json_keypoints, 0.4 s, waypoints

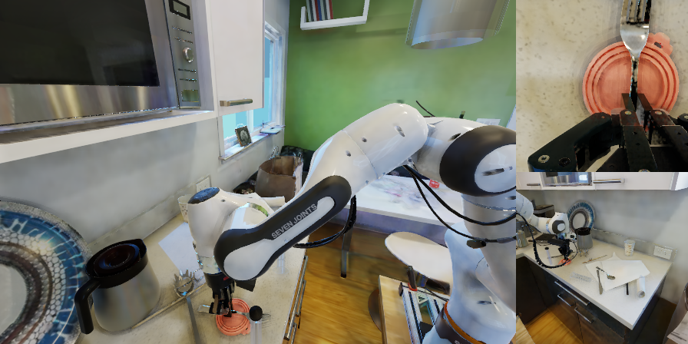R 573 226 25, -10 -2 -99, -25 97 0, 9. Camera 337 536 567, 40 -84 -36, -91 -42 0
{"arm": {"points": [584.8, 229.2, 144.0, 576.6, 212.2, 24.6, 569.3, 240.6, 24.7]}}

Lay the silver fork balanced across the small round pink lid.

{"arm": {"points": [583.4, 228.3, 142.3, 574.1, 215.8, 22.9, 569.0, 235.1, 22.9]}}
